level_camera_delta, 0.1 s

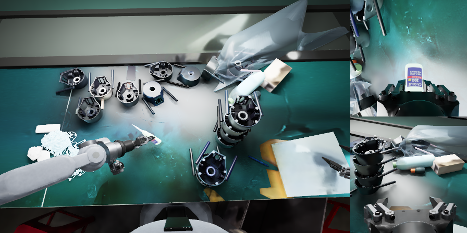R 574 617 126, -40 58 71, 87 0 49, 90. L -117 799 227, 60 68 42, -71 70 -11, 37. Camera 867, 0 92 40, 100 0 0

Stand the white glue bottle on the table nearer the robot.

L522499488527532518463
